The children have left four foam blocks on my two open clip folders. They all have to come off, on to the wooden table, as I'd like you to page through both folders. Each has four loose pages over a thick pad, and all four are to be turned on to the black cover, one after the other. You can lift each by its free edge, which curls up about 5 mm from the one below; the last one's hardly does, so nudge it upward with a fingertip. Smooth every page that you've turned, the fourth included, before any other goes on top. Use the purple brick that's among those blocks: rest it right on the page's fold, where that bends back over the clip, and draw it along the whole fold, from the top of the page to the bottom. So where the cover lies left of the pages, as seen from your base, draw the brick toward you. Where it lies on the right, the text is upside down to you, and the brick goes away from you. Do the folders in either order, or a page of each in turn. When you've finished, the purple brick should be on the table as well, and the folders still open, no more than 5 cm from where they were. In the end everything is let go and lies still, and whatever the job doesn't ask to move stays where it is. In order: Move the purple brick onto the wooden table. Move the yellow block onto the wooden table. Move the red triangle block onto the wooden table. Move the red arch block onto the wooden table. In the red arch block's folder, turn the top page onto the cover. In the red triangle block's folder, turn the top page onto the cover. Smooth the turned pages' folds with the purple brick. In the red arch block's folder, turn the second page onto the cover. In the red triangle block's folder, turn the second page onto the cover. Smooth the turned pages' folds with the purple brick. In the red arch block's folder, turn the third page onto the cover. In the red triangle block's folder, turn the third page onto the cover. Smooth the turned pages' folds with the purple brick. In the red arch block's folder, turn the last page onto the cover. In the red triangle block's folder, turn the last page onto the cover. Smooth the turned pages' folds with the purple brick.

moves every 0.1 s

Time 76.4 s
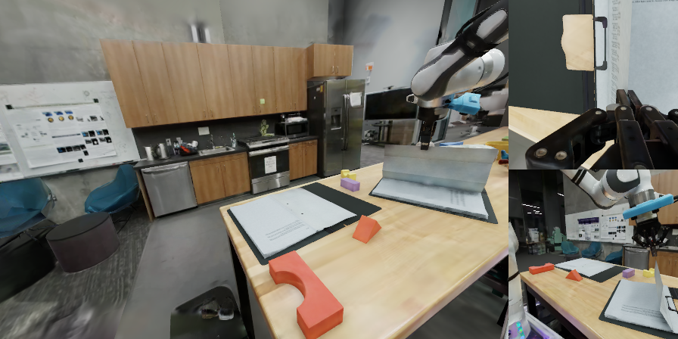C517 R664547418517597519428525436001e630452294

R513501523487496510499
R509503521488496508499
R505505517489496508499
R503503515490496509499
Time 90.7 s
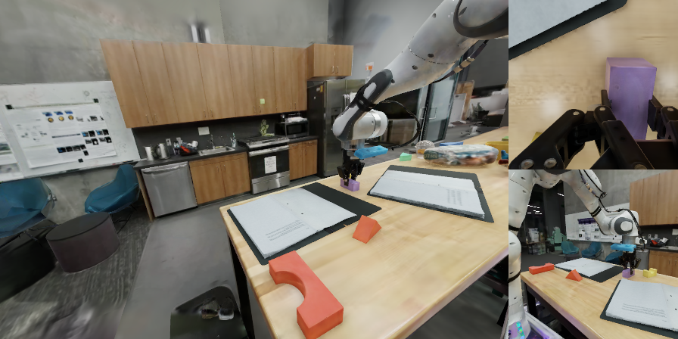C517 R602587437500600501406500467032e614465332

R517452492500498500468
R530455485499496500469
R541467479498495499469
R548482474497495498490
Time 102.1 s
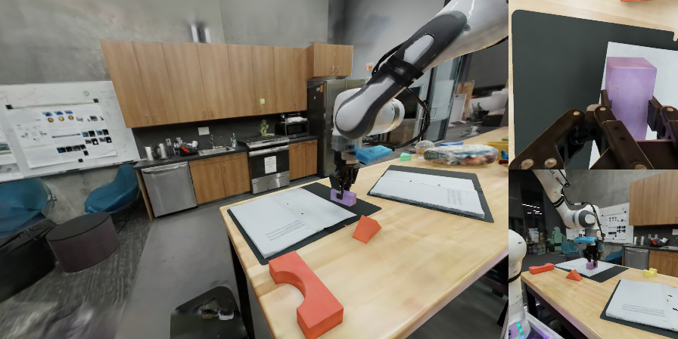C517 R571578390498600498415498447031e619452300

R476491471502505498490
R471492468502506498490
R477492473502505498490
R475492472502505498490
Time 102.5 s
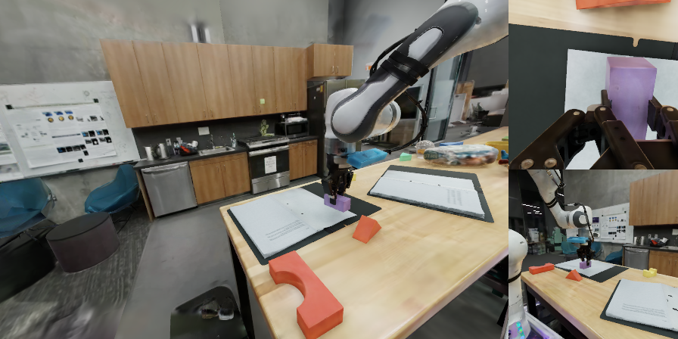C517 R562578382499600499414498450031e619452298

R475492472502506499490
R471492469502506499490
R477492474502506499490
R475492472502506499490
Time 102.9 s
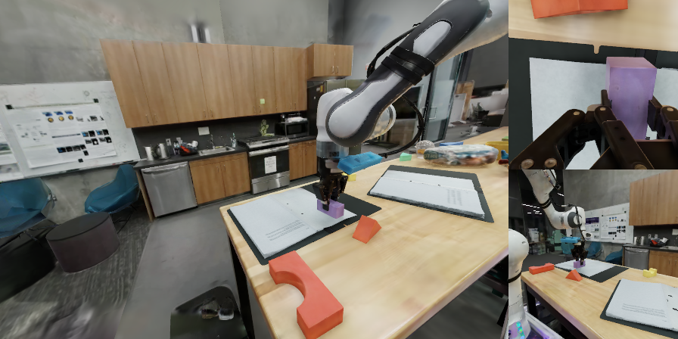C517 R553578375500600499412499452031e618452296

R473493471501506499490
R471493469501506500490
R475493473501506500490
R480500478501505500490
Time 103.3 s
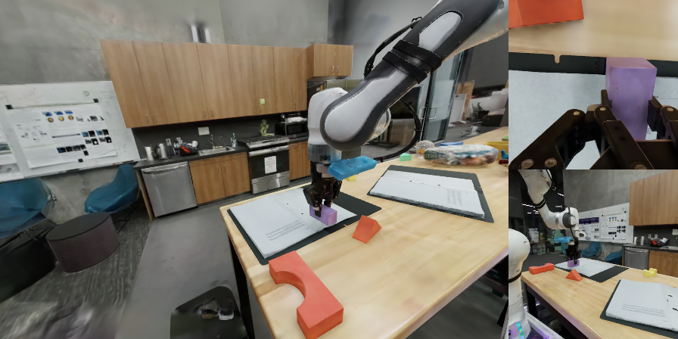C517 R544578367499600499411499454031e616452295

R486505483501505499490
R488509486501505499490
R490510488501505499490
R492507491501504499490
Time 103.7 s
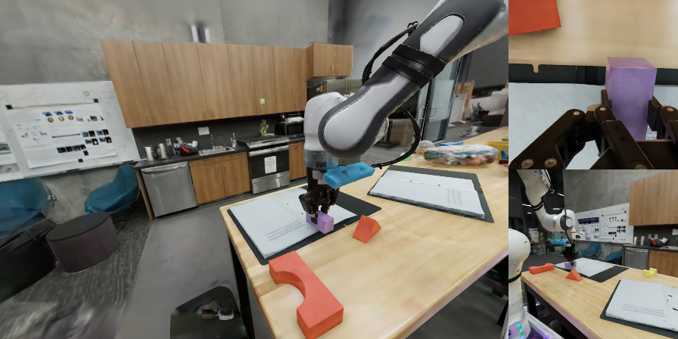C517 R541581363499600500410499456031e615452296

R495506495501503499490
R498505497501503499490
R499505498501503499490
R500506498501503499490
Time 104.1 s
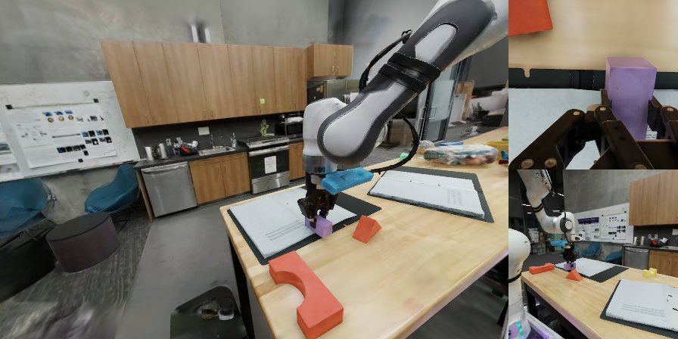C517 R540584362499600499410499456031e614453298

R500506498501503499490
R500507498501503498490
R501506498501503498490
R501506498501502498490
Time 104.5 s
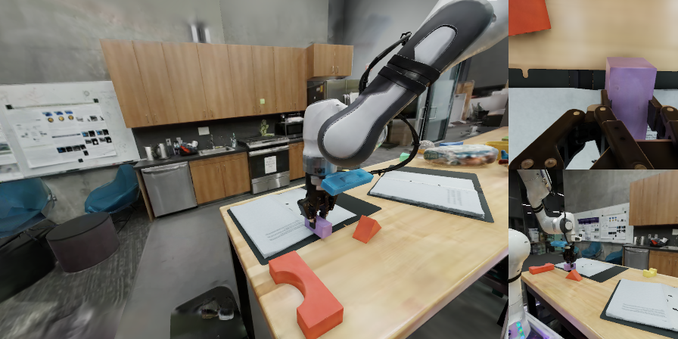C517 R539584363498600500410498457031e613453298

R501505498501502498490
R501505498501502498490
R501505498501502498490
R501505498501502498490
R501505498
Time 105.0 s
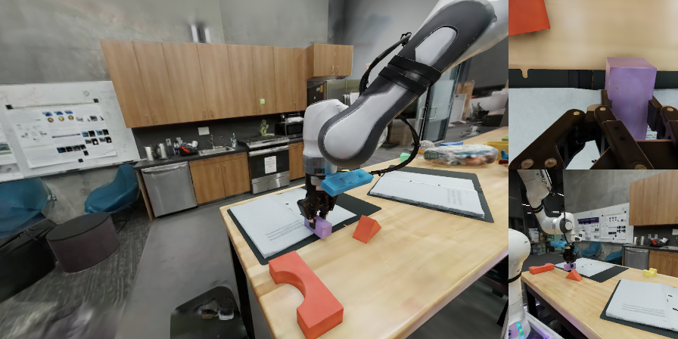C517 R539584363498600500410499457031e613453298

R501505498
R501505498
R501505498
R501505498
R501505498
R501505498
R495505511
R489505524
R483504537
R479505547
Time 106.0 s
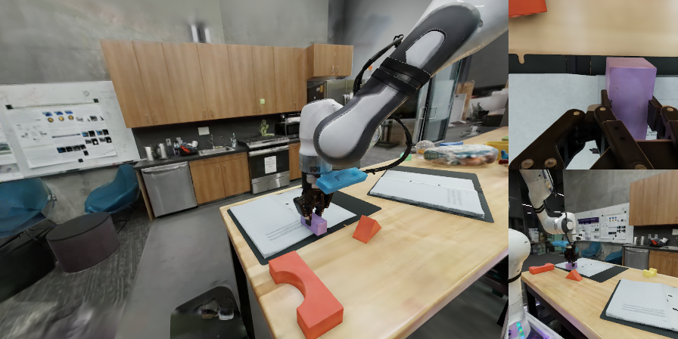C517 R536584367498600502410498457031e611454301

R479507552499502497490
R479507553498502497490
R479507553498501497490
R480507552498500496490
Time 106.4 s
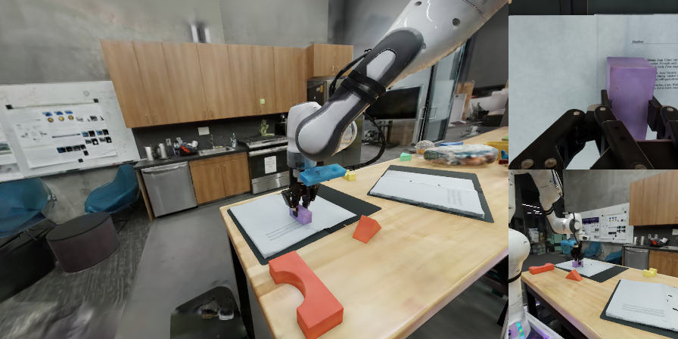C517 R530584381497600502409498459031e605457310

R481507552498499496490
R481507552498499496490
R481507552498499496490
R481507552498499496490
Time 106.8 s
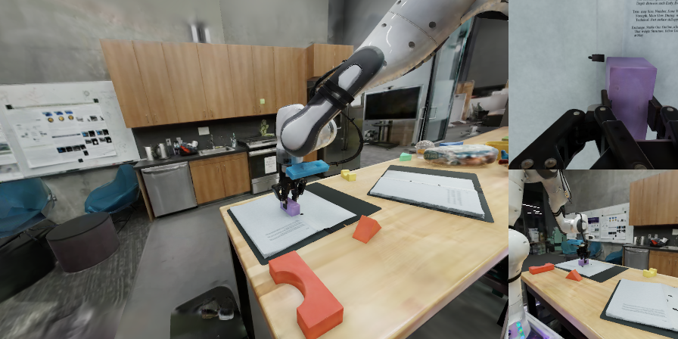C517 R524584394497600502408498460031e600462319

R481506552498498496490
R481506552498498496490
R481506552499498497490
R481506552499498497490
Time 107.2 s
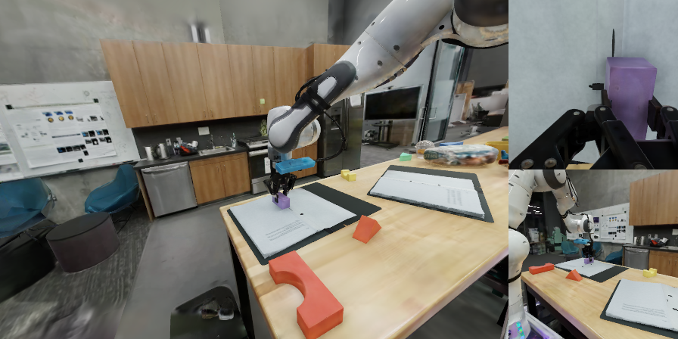C517 R517584407497600502409498460031e594469328

R482506551499498496490
R482506551499499496490
R483506547499499496490
R484506544499498496490
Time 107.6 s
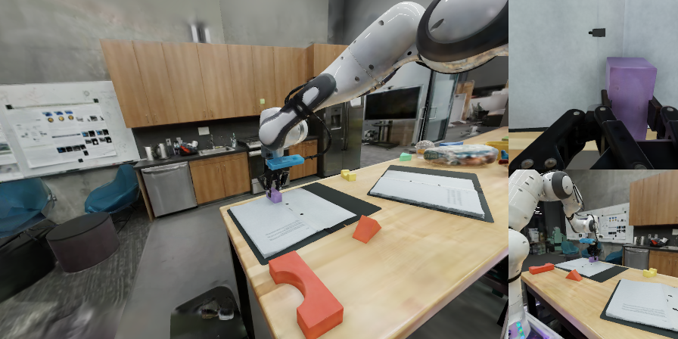C517 R512584420497600502408498460031e589477336

R486506541499498496490
R487506539499498497490
R496485530499499497490
R504464521499499497490
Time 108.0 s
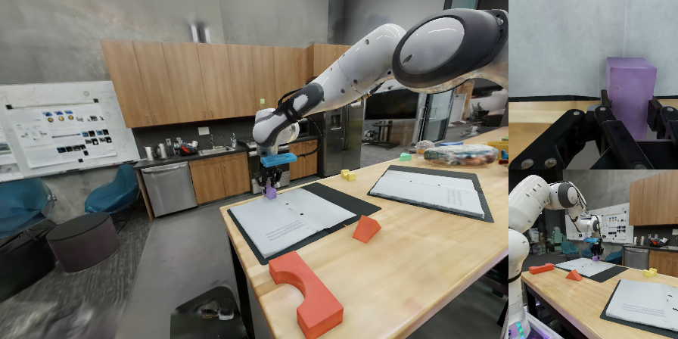C517 R508583428497600501409498460031e586484341

R522463514499499497490
R537464508499499497490
R547471504499500497490
R555478499499500497490
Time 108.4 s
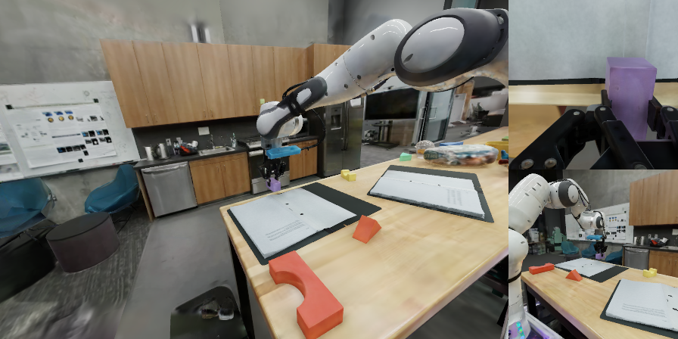C517 R515578434498600501408498460031e589482341

R558483494499500497490
R558486491
R557487491499500499490
R556487491
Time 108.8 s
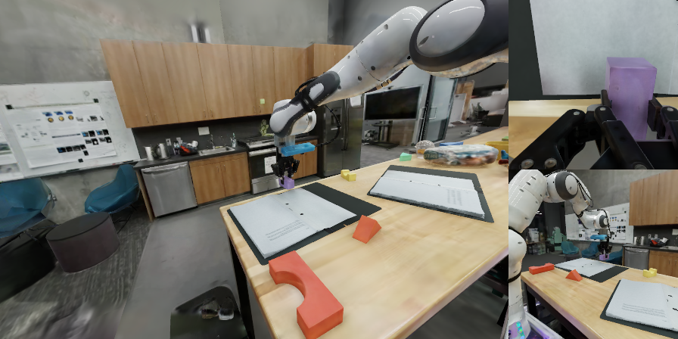C517 R531578435500600500408500461031e595477340

R555487491500501500490
R555487492
R554487491
R554487491
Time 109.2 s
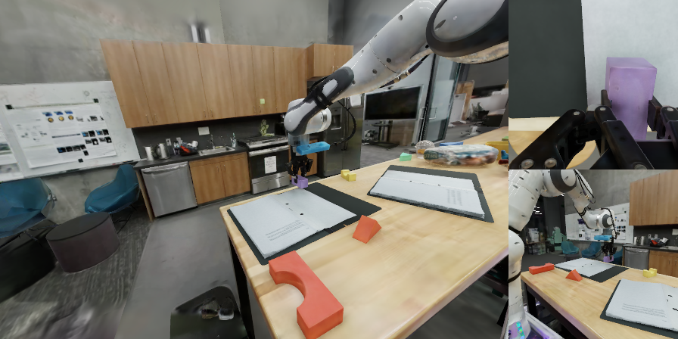C517 R546578436500600500407500462031e601472337

R554487491500501500490
R553487492
R552487492
R551487493
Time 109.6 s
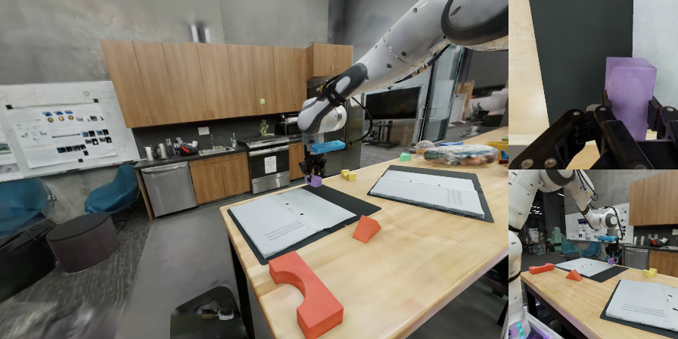C517 R562578436501600500407501464031e606469335

R551487493500500501490
R551487493
R551487494501501501490
R550488494
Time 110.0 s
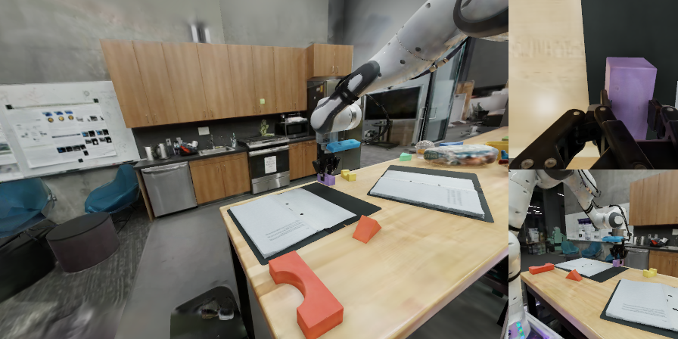C517 R577579437501600500406501465031e611466333

R549488494
R549489494500501501490
R549489494
R546489495
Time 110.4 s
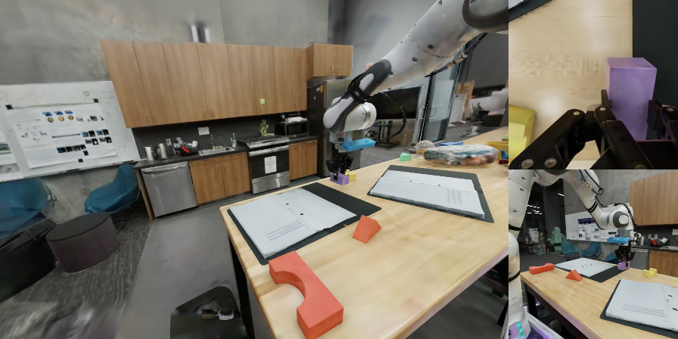C517 R592580437501600500406501467031e615465331

R533489495
R523497494
R514503494
R510507494
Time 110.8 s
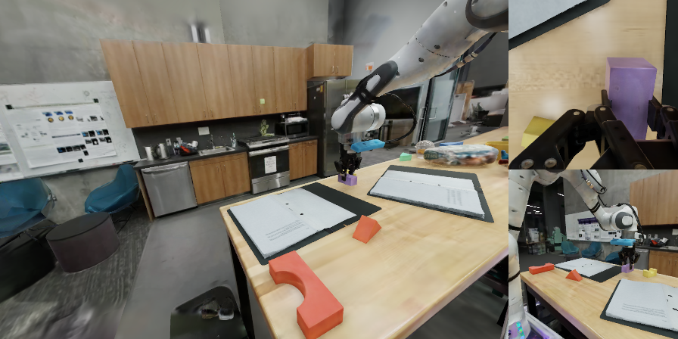C517 R600582437501600500406500467031e617465331

R509507495
R509506498
R508504499
R506499500
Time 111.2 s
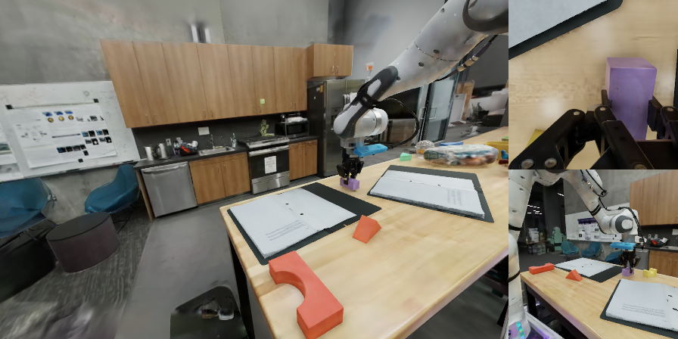C517 R602586436501600500406500467031e617465332

R504498500
R502498500
R502500500
R501501500
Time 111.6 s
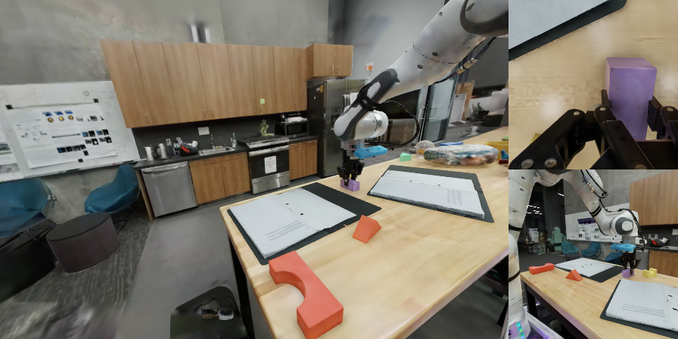C517 R602588436501600500406500467031e617466333

R502500500
hold
hold
R502499500
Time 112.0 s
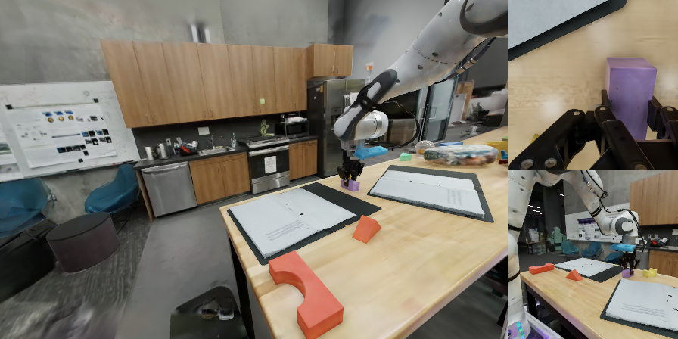C517 R602588436500600500406500467031e617466333

R501499500
R501499500
R501499499
hold
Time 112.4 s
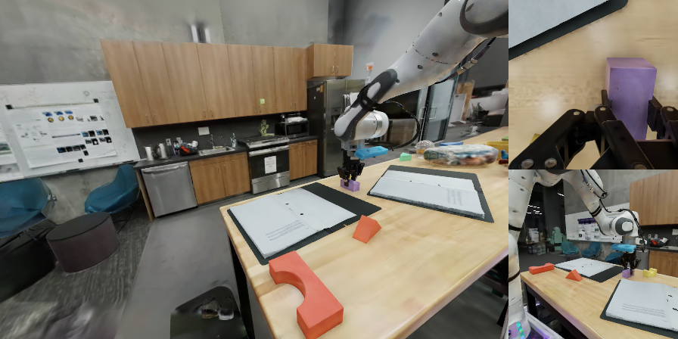C517 R603588436500600500406500466031e617466333

hold
hold
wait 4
R501498499500501500514
R500498499500501500514
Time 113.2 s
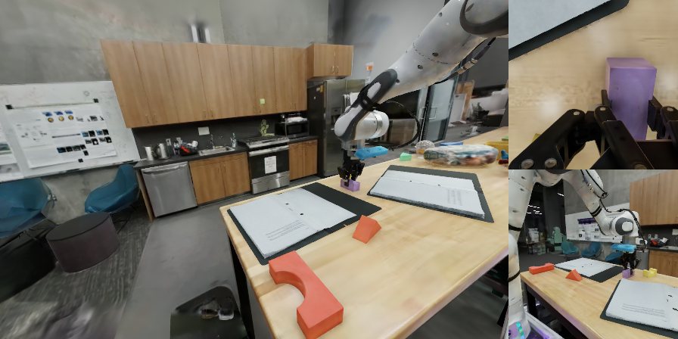C517 R603588436500600500406500466034e617465333

R499474498500501500514
R498449498500501499508
R485442492501500498500
R474443484501500496500
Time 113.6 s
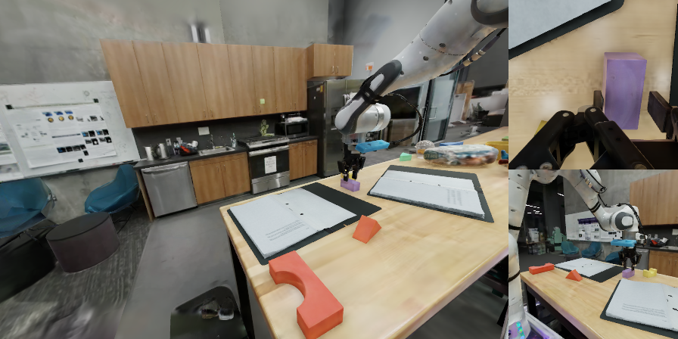C517 R602579436499600501406500466045e617463329

R466453478501500494500
R462471472501501492500
R461484469501501492500
R461492468501501491500
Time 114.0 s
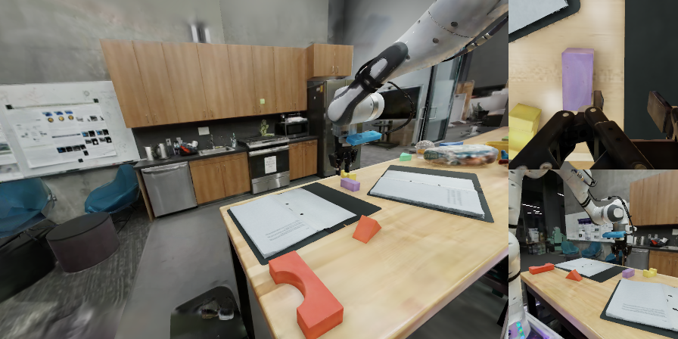C517 R589571430504600503407505464045e615459322

R472495474501502493500
R472494476502502493500
R471493476503502492500
R467492475504502492500
